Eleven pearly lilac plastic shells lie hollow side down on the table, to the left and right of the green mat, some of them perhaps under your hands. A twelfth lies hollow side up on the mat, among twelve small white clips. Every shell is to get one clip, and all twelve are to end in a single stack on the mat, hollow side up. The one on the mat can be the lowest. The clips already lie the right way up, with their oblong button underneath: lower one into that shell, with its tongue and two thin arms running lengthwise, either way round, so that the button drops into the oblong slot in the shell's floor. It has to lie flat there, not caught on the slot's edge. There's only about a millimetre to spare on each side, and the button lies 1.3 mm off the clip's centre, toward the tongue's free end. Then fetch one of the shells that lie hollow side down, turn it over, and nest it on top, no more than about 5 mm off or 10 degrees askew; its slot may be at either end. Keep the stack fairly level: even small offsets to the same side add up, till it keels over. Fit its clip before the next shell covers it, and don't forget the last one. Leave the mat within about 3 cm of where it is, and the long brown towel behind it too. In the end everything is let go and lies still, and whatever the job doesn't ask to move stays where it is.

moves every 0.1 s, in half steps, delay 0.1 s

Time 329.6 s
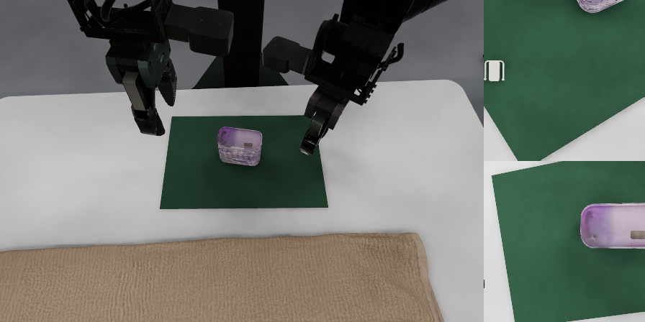C563 R463607326500600499484499401059e411500361 L538634328501600500556499583029e602552381

R458494500
R466498500
R466498500
R464498500
R472500501
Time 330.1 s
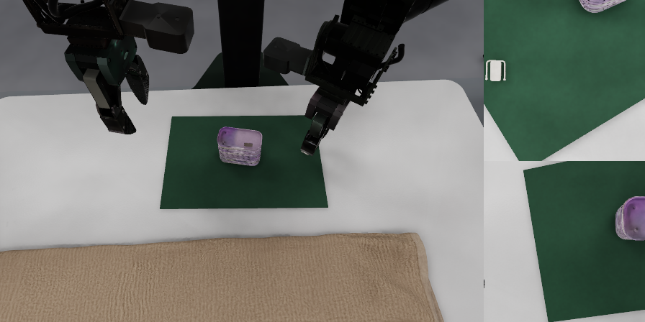C563 R453606327500600499483499401059e403498366 L539634328501600500556499583029e602552381

R478500500
R482500500
R484500498
R482500498
R482500500
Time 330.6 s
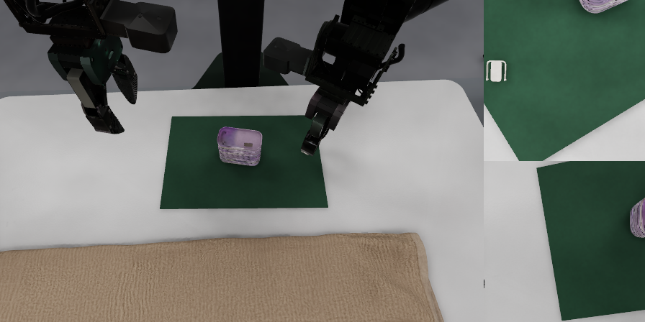C563 R448606326500600499483499401059e400497369 L539634327501600500556499583029e602552381

R486500501
R492500499
hold
hold
hold
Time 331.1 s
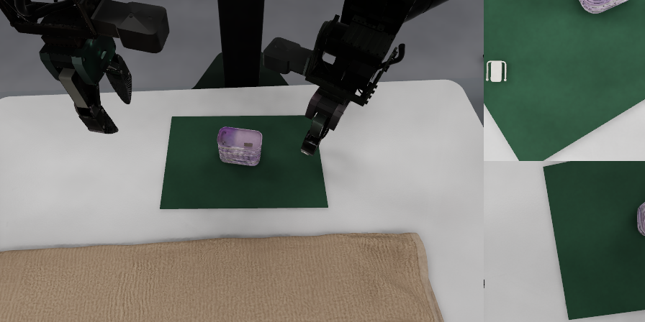C563 R447606327500600499483499401059e399497370 L539634327501600500556499583029e602552381

L495508506
L491514509
L489520513
L490520515502498500500
L495514510
L501514506
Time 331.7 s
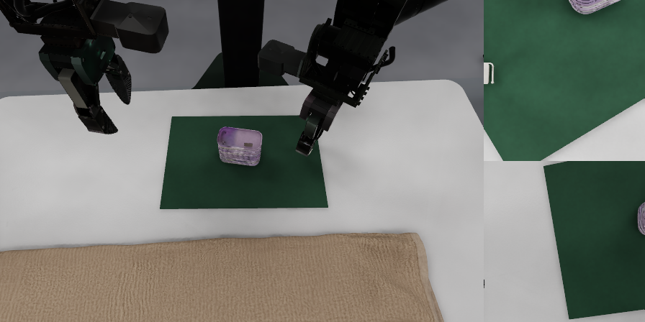C563 R447606326500600499483499401059e399497370 L536636328500600500555500583029e601554381

L502516504
L501518506
L501514508
L501512506
L501510506
